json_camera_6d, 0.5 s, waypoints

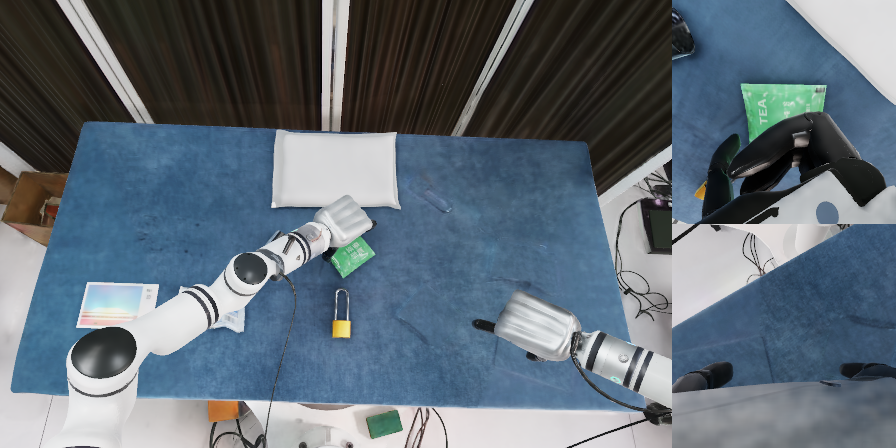R 289 197 752, -16 58 80, -86 -47 17, 87, tips -22 77 135, -30 150 143, -33 83 89, -45 83 72, -61 80 64. L 20 39 906, 6 51 86, 77 -57 28, 93, tips 4 74 139, 15 154 145, 23 84 90, 37 81 75, 53 79 68. Camera 885, 3 -38 -92
{"right": {"position": [0.289, 0.197, 0.752], "rotation": [-0.479, 0.665, -0.573, -0.864, -0.473, 0.173], "gripper": 0.087, "thumb": [-0.022, 0.077, 0.135], "index": [-0.030, 0.150, 0.143], "middle": [-0.033, 0.083, 0.089], "ring": [-0.045, 0.083, 0.072], "little": [-0.061, 0.080, 0.064]}, "left": {"position": [0.020, 0.039, 0.906], "rotation": [-0.631, -0.646, 0.430, 0.774, -0.568, 0.282], "gripper": 0.093, "thumb": [0.004, 0.074, 0.139], "index": [0.015, 0.154, 0.145], "middle": [0.023, 0.084, 0.090], "ring": [0.037, 0.081, 0.075], "little": [0.053, 0.079, 0.068]}}

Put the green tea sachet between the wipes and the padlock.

{"right": {"position": [0.289, 0.198, 0.752], "rotation": [-0.479, 0.664, -0.575, -0.864, -0.473, 0.174], "gripper": 0.093, "thumb": [-0.022, 0.078, 0.135], "index": [-0.030, 0.149, 0.143], "middle": [-0.033, 0.083, 0.089], "ring": [-0.045, 0.083, 0.072], "little": [-0.061, 0.080, 0.064]}, "left": {"position": [0.019, 0.050, 0.930], "rotation": [-0.630, -0.647, 0.430, 0.774, -0.567, 0.281], "gripper": 0.098, "thumb": [0.004, 0.074, 0.139], "index": [0.015, 0.153, 0.145], "middle": [0.023, 0.084, 0.090], "ring": [0.037, 0.081, 0.075], "little": [0.053, 0.079, 0.068]}}
